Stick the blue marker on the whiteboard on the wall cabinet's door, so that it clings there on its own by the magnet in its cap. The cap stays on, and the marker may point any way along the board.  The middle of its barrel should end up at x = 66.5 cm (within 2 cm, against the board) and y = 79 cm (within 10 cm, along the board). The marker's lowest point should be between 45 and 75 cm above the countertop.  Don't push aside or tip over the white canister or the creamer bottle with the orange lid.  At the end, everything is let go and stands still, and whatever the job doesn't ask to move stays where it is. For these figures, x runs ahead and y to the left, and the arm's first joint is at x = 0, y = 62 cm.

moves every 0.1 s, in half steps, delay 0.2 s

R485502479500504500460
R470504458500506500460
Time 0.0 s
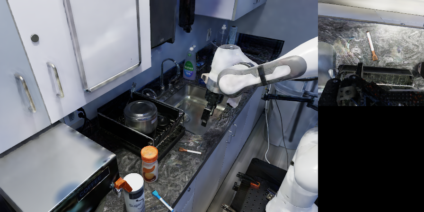C535 R551661444489599502454496411087e640559364

R452508435502510500460
R441510421502512502463
R439512420503514503474
R441516419503514503484
R443518421503516503494
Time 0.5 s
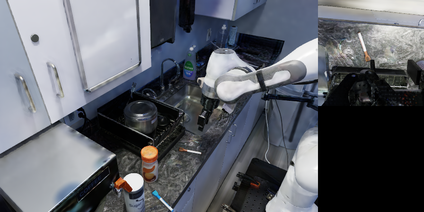C535 R544663434491600503450498413043e639559363

R444522425503516503500
R444526425503516503500
R444530425500516502500
R442532427500516502500
R442536427500516502500
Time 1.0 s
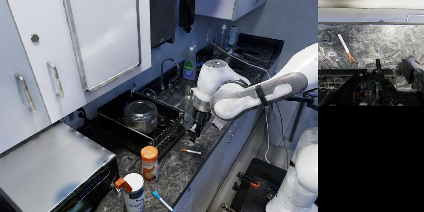C535 R534667419490599506443499418037e637559362

R440538427500514502500
R442540427500514502500
R442542427500514502500
R440544427500516502500
R441544429500516502500
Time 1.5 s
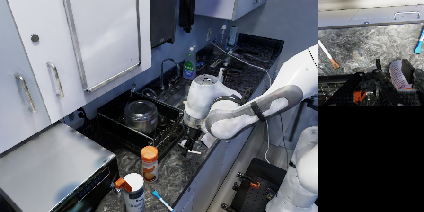C535 R524674405491599508437500423037e630558363

R439544432500514502500
R438544434500514500500
R439542440502512500500
R449532456500510500500
R453530466
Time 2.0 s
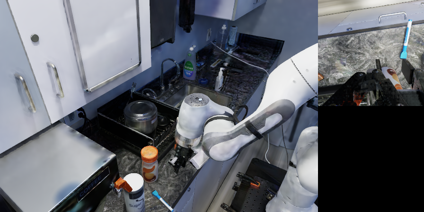C535 R516682392491599509430500428037e621557365

R459528474
R462526478
R466524479
R469520480
R472516484
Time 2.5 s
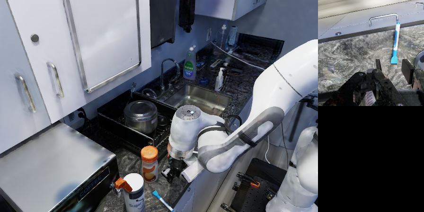C535 R511688386492599509429500430037e613558368

R475512487
R477512487
R477510489
R477510489
R480506492
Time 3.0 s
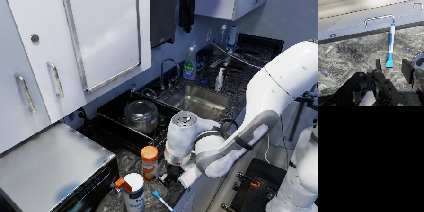C535 R509691384492599509429500430037e609558370

R483502496
R485500497
R485498499
R487496499
R487496499
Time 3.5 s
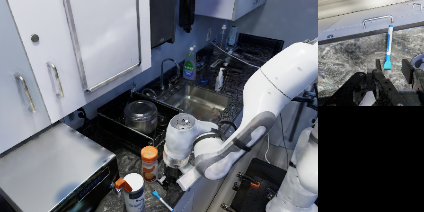C535 R508692383492599508429500430037e607559371

R489498498
R492500500
R496500499
hold
hold
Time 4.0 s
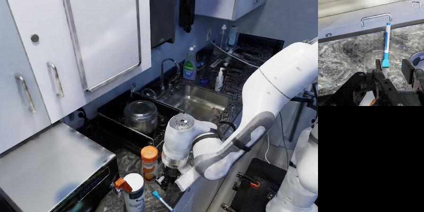C535 R506692383491599509428500430037e606559371

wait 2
R496530501
R490558500
R492558500
R489576498
R486578501
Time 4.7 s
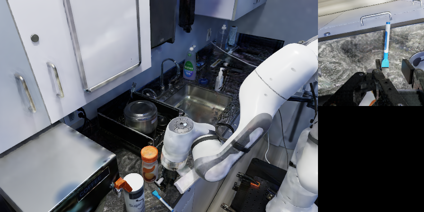C535 R505696383491599510429501430037e602560374

R486564501
R487562505
R487556507
R488552509
R489546507
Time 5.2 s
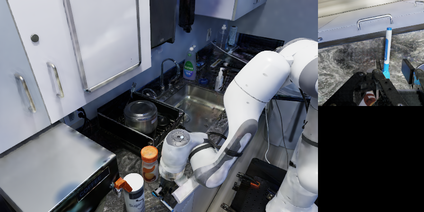C535 R504708382491599509429500430037e592564380

R493536504
R492528502
R494522501
R495520503
R497520503
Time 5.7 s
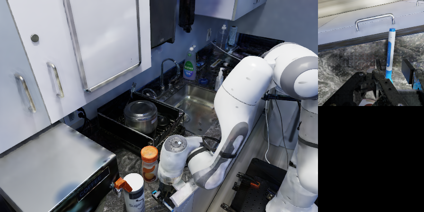C535 R503715383491599508428500430037e586567384

R497520503
R497520503
R497516503
R497510503
R498504502
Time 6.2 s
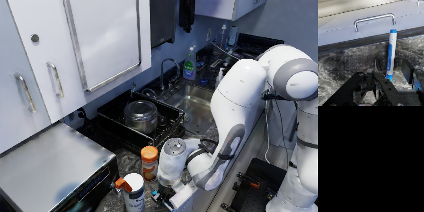C535 R502718383491599508428500430037e583569385

hold
hold
hold
hold
hold
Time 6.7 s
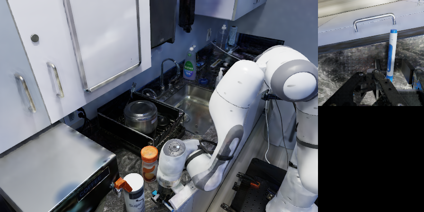C535 R502719383491599509428500430037e582569385

hold
hold
hold
R500500502502500500486
R500502502502500500486
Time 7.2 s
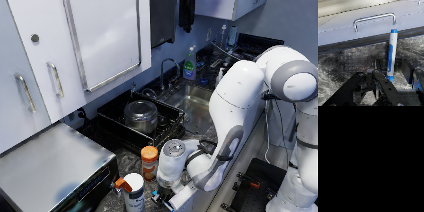C535 R502719383491599509428500430037e582569384

R500502502500500500466
R500502500500500500476
R500502500500500500478
R500502500500500500488
R500502500500500500491
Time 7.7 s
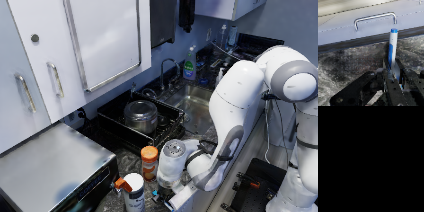C535 R502719384491599510428500430009e582569384

R500502500500500500491
R500502500500500500491
R502502500
R502502500
R502502500
R502502500
R502478500
R502454500
R502406500503500505491
R507364503507500511491
R518334508517500519491
R532320513522500524491
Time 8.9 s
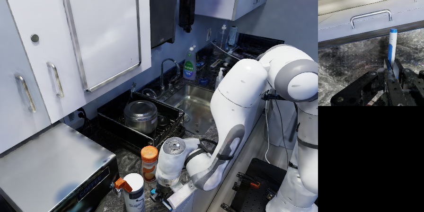C535 R498712383487599509427497431009e588566381

R543320517525502527491
R547324518525504529491
R547328516527506531491
R544332515526506531491
R542336515526506531491
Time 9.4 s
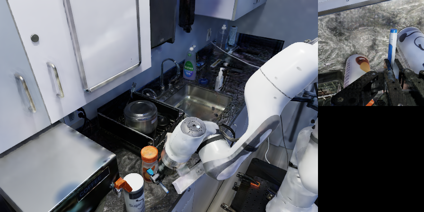C535 R497680385467592521429490430009e613559369

R539338518526508531491
R535340519526508531491
R533342519527508531491
R530346524528508533491
R527348527528510533491
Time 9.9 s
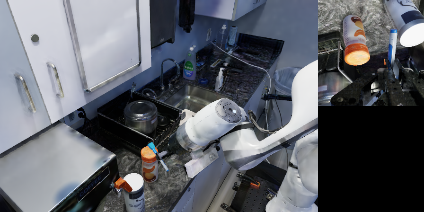C535 R497649386447578533431483430009e638560357

R522350534530510532491
R517350537530510532491
R509350539530510532491
R501346539528508533491
R491346541528508533491
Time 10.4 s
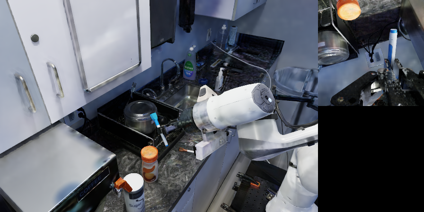C535 R499619389432559544433476430009e653567346

R485346540528508533491
R477350544528510533491
R471352545528510533491
R462354550528510533491
R457356553528510533491
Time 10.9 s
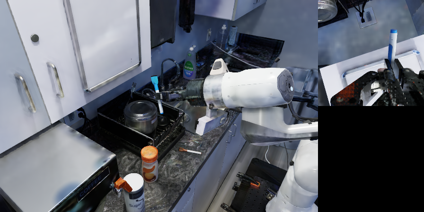C535 R496589396422534553438470428009e653572335

R445360558528508533491
R438366561528508533491
R426376570527510531491
R415384577527510531491
R419414570522510524491
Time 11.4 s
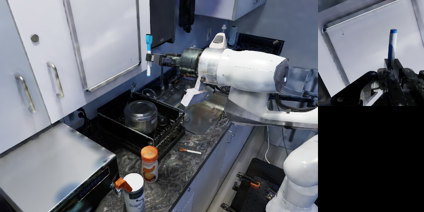C535 R488562405419507558443467425009e635575323

R429442557516508515491
R444466541510506508491
R455476529508504506491
R462482523505504505491
R466488524505504503491
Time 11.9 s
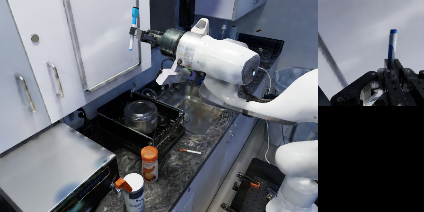C535 R477550414420492560445467423009e612577319

R469492526505504503491
R471492525
R471494525
R471494525
R474496522
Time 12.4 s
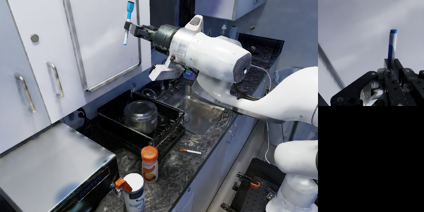C535 R474548416421490560445467423009e607577319

R478500519
R480504519
R482506519
R482506519
R483506516
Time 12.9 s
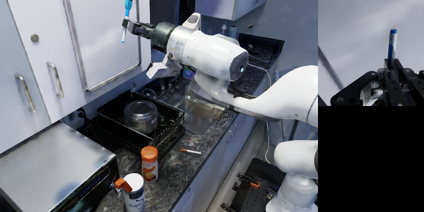C535 R473546417421489561445467423009e605577320

R485504516
R490502510
R495500505
hold
hold
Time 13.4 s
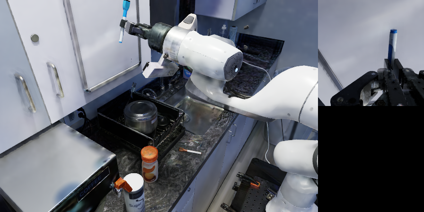C535 R471547419422489561445467424009e602578321

hold
hold
hold
R482502512
R468502522
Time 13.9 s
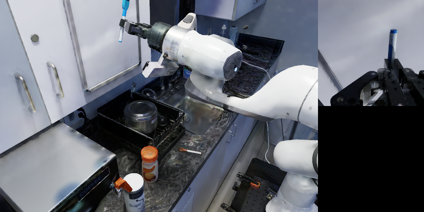C535 R471547419422489561444468423009e601577322

R460500530
R463498529
R467494526
R470494521
R473494516
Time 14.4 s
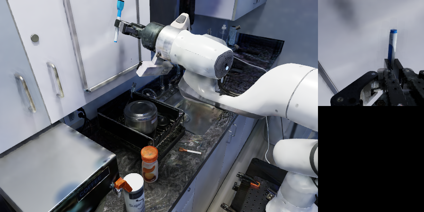C535 R466548423422489561444468424009e597577324

R478496511
R482498510
R482498510
R484498510
R484498510
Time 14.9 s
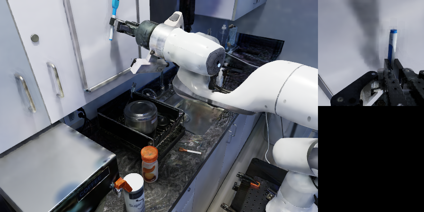C535 R462547425422489561445467423009e594576327

R484498510
R487498507
R493498506
R493498504
R493498504
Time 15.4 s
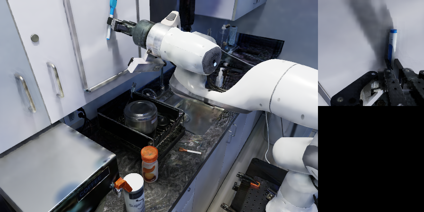C535 R460547426422489561445467423009e592576329

R493498504
R493498504
R493498504
R493498504
R493498504
R493498504
R493498504
R493498504
R493498504
R498500500
R502500498
R502500498502500502528
R503500497502500502528
R512500491502500502526
R522502487500502500516
R539502475500502500506
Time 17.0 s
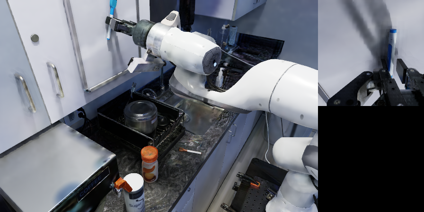C535 R460547426421489560445467423030e592576328

R556504465
R565508461
R568514464
R561516472
R557518479500506498500
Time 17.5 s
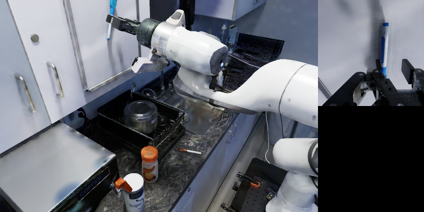C535 R464545421420488559447467422037e597576326

R551516482500506498500
R548516485500506498500
R546514487500506498500
R546514487500506498500
R544514488500506498500
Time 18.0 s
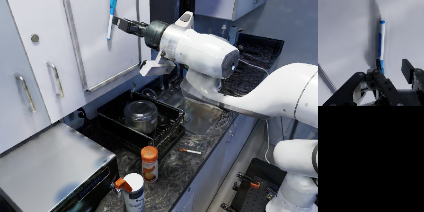C535 R469546418420488559447467422037e602576323

R541514489500506498500
R537514492500506498500
R534514496500508498500
R531512499500508498500
R531512499500506498500
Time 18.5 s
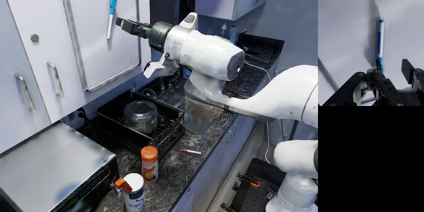C535 R471546416420488559447468421037e604577321

R529510500498506498500
R524510499498506498500
R518508498
R510506498
R502504500
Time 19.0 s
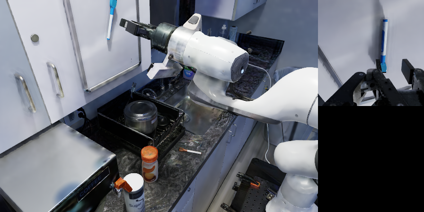C535 R474547416421489561445468423037e606578320

hold
R497500503
R496498501
R496498501
R497498503
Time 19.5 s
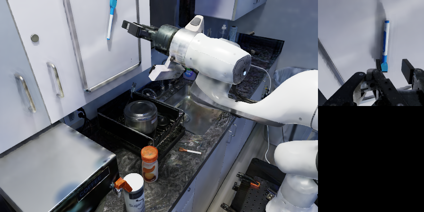C535 R475548416422489561444468423037e607578318

R497496503
R497496503
R497496503
R497496503
R496496501
R496496501
R496496499
R496498499
